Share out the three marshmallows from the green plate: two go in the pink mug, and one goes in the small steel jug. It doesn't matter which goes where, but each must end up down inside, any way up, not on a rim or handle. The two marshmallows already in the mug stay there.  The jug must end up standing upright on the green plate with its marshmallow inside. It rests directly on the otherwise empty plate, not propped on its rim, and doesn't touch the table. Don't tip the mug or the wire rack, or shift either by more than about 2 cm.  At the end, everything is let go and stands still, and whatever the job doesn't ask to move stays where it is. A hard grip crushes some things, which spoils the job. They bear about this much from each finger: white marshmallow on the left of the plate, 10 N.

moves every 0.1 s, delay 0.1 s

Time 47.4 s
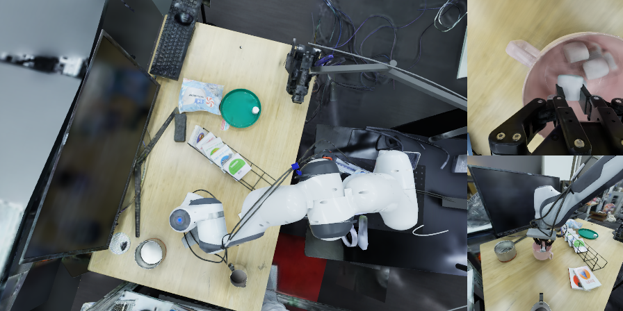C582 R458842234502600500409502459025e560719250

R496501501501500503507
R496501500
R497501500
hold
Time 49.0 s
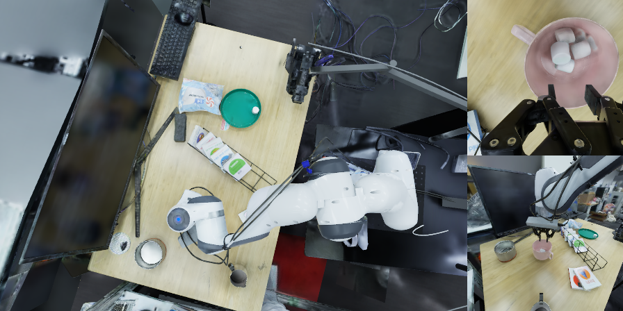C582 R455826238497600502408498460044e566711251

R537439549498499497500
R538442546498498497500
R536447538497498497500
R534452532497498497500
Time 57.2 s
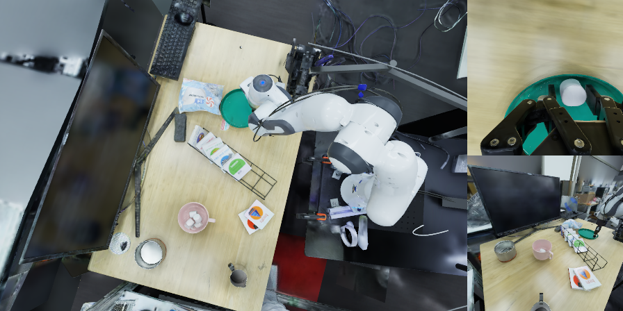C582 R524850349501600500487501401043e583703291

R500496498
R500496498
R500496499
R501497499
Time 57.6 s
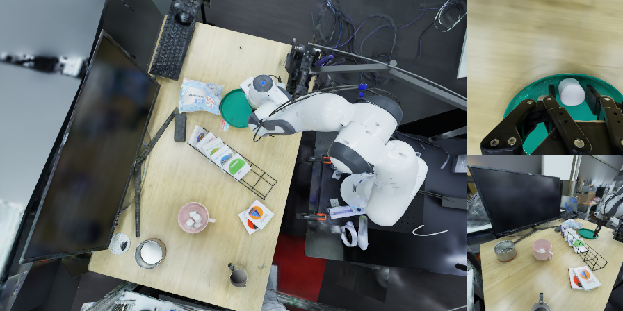C582 R524850349500600500487500401043e583703291

hold
hold
hold
hold
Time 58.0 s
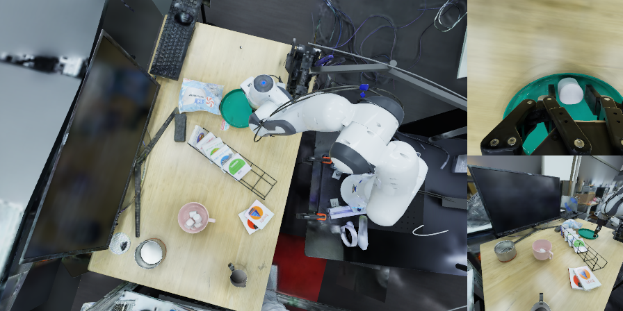C582 R524849348500600500487500401043e584703291

hold
R500501500500500500481
R500501500500500500481
R500501500500500500484
R500501501500500500494
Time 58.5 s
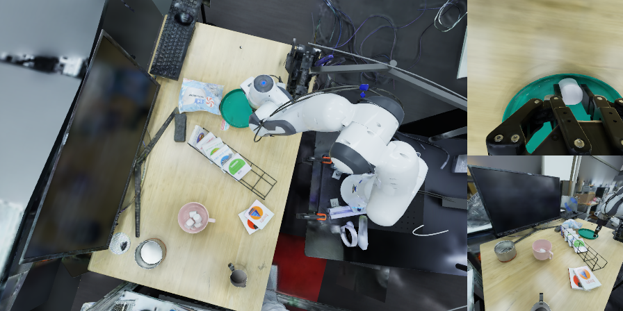C582 R524849348500600500487500401027e584702291

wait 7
R498493500
R496485501
R494468500
R493453498
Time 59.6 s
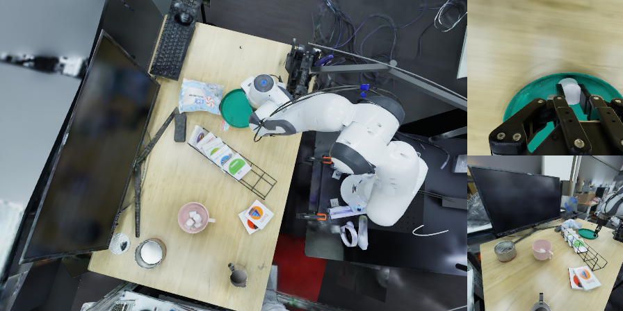C582 R524848349500600501487501401024e585702290

R494437494
R497426491
R500422489
R504422488
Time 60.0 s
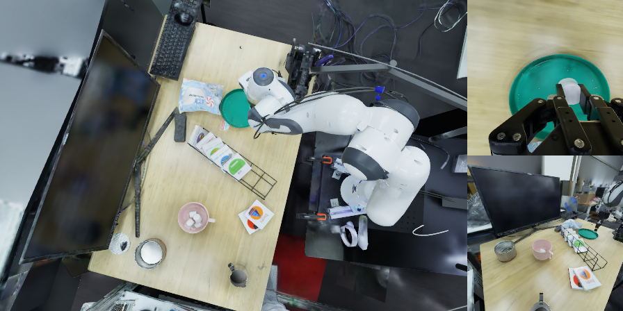C582 R520832348498600499488499401024e591695285

R507430488501501497500
R508439489501501497500
R509461493502502497500
R509480496502502497500
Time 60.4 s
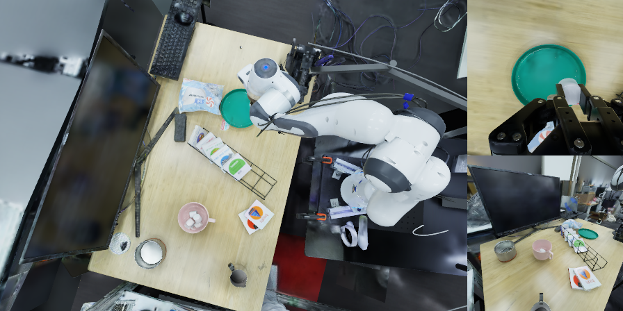C582 R519811344497600498489498401024e600688278

R509494499502502496500
R508501500502502496500
R507501501502502496500
R505500502502502496500
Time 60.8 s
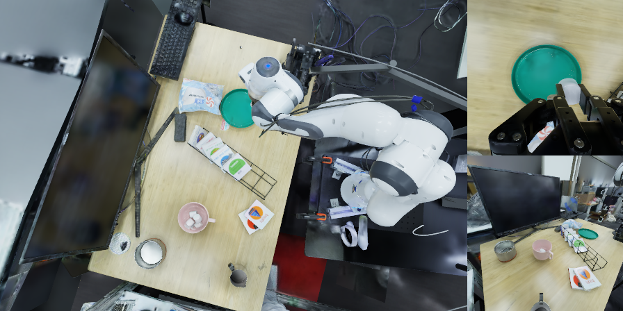C582 R520808344497600498489498401024e602686276

R504499501502502497500
R502499501
hold
hold
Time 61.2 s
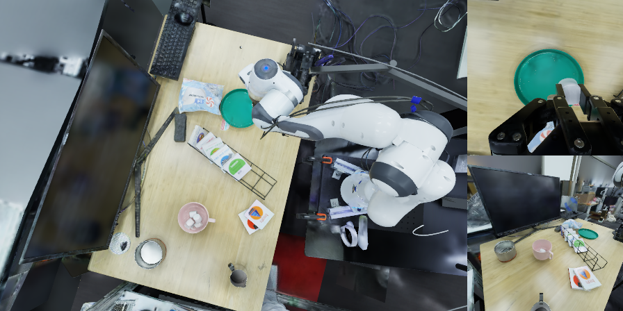C582 R521808344500600500487500401024e602686276

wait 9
R494501494500496500500e498501500
R480503477500487499500e493502497
R459507451500474499500e486504493
R438512418500458498500e478507487
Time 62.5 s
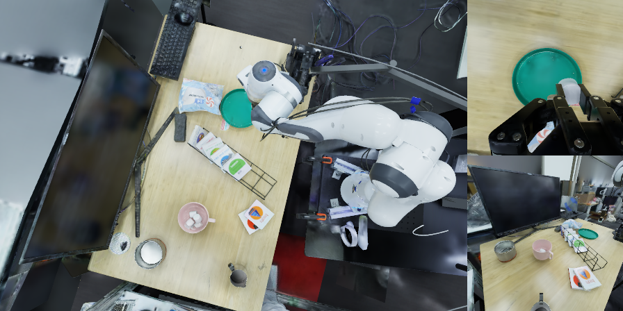C582 R519808341501600501493501400024e601686275

R423518386501445498500e470510482
R442518413500457498500e474509487
R442522395500450498500e470512484
R444524373500438498500e467514478
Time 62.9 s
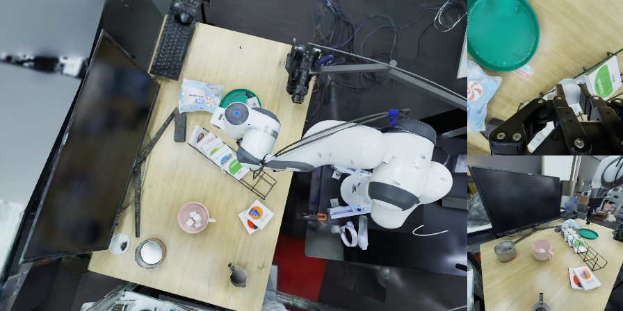C582 R500810309502600502538501408024e596687269

R457521401500451499500e473513484
R460523369499443499500e471514475
R470524344499434499500e471516468
R478520380498448500500e476514476
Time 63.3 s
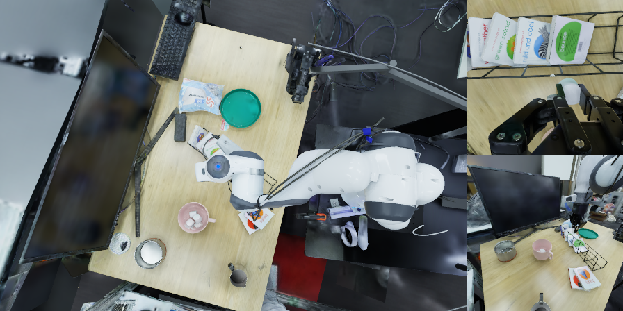C582 R489815270503600504582500443024e590689261

R489521357497443500500e477515469
R503521346497436500500e479516465
R503517385497451501500e482514474
R515518373496449501500e484515470
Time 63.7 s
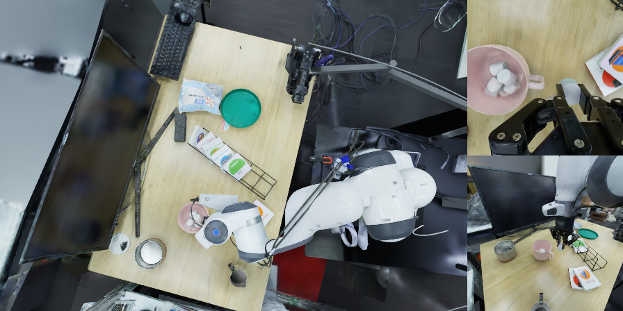C582 R489818225503600505600497500024e586692251

R525517374495448501500e486515470
R534516373495447501500e488515468
R536514386495454500500e490515471
R526512419495467500500e491512479
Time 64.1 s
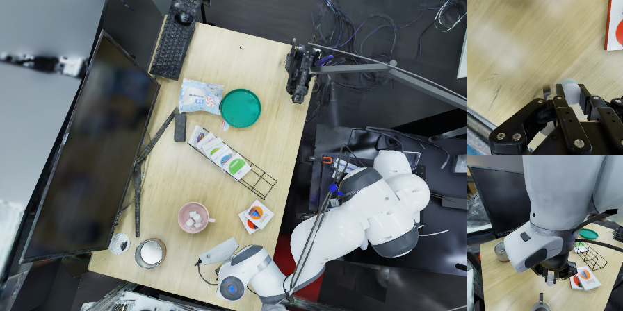C582 R500821186501600504587497550024e584695242

R508510457496480500500e491510490
R495509484496490500500
R489508496496495500500
R490508497497497500500
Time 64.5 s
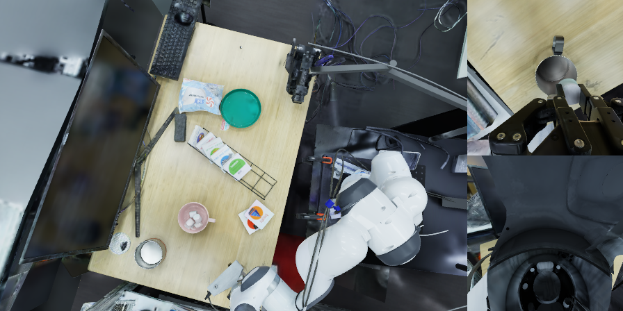C582 R506822172500600503575498566024e584696237

R492508495497497500500
R494507493497497500500
R495507493497498500500
R497505495
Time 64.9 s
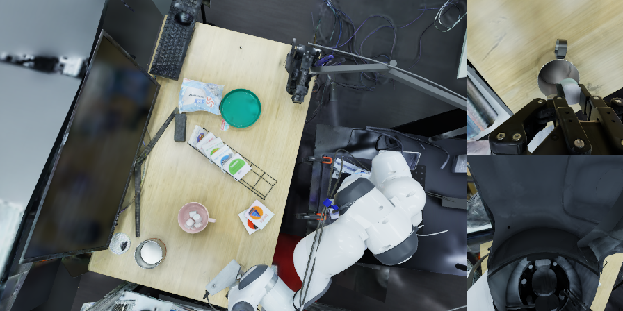C582 R504823172500600502573498568024e583697237

R498503496
R500500497
R501498498
R502498499
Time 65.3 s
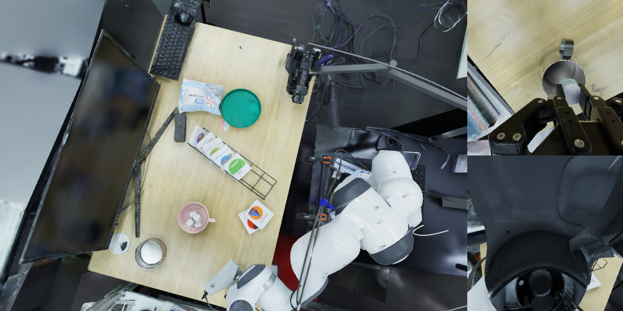C582 R503824171500600500573499568024e581698237

R502498500
R502499501
R501499502
R501499502
R502499501
R502499501
R502499501
R502499501
R502499501
R502499501
R502499501
R502499501
R502499501
R502499501
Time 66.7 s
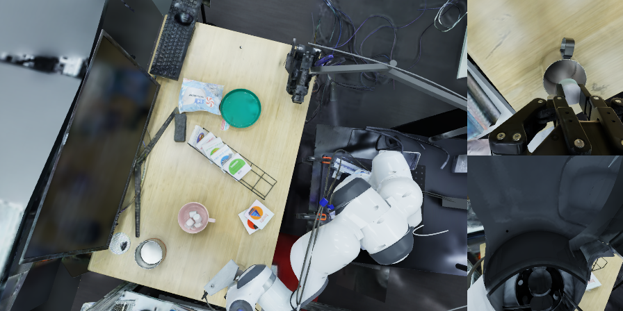C582 R503824171501600500573500568024e581698237

R500506500
R497513498
R496518498
R494523496
R492526496
R492527496
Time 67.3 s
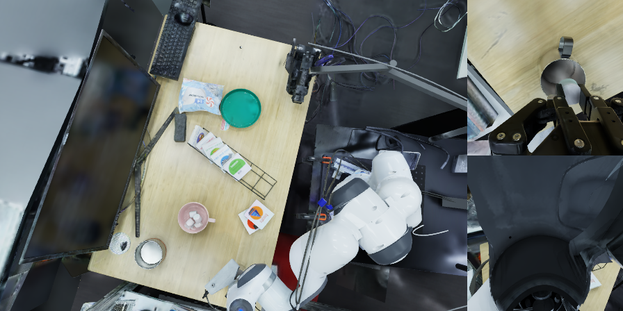C582 R504826171502600500573499568024e581699237

R491527497
R491526497
R491526498
R492526498501500503500
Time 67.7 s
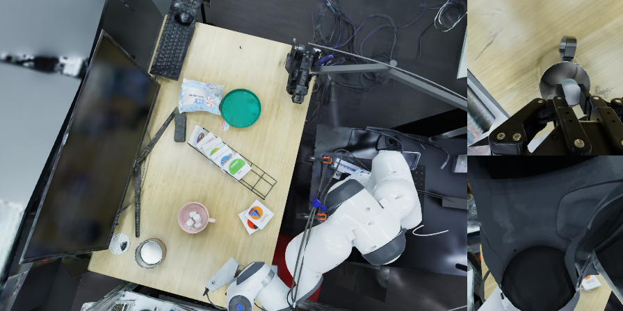C582 R505832171503600499573499568024e578701236

R493526499501500503500
R494525499501500503500
R495520499502500503500
R494515499502500503500
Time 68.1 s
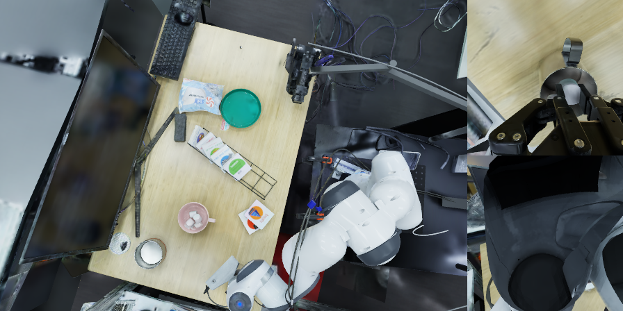C582 R505837171502600499573499569024e576703235

R494511498502501503500
R493509498
R493508499501501502507
R493508499501500502507
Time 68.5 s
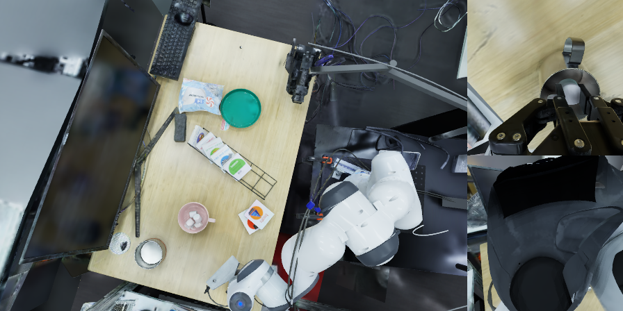C582 R505838171502600499573499568025e576704235

R494508499501500502505
R495506498
R496504497
R496501497
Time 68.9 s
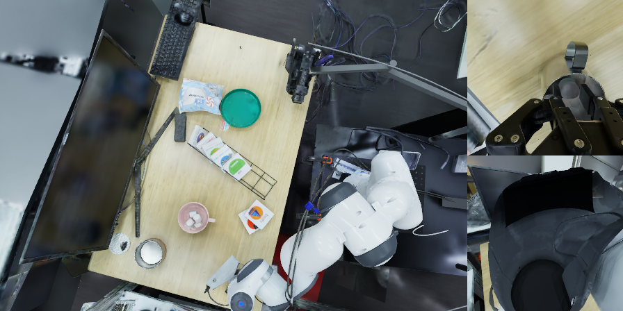C582 R504840171500600500573500568031e575705234

R497499498
R498498500
hold
hold
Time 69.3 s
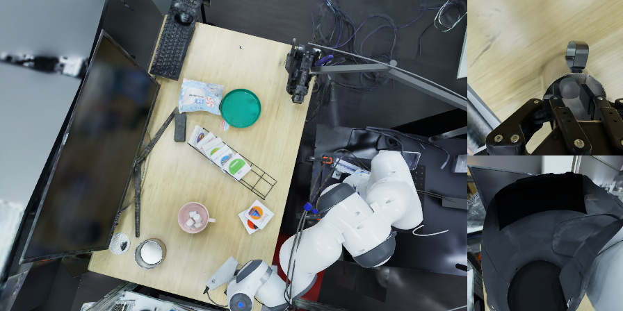C582 R503840170500600500573500568031e574705234

R502496502
R503494502
R503488502
R503484503
R503478503
R505474504
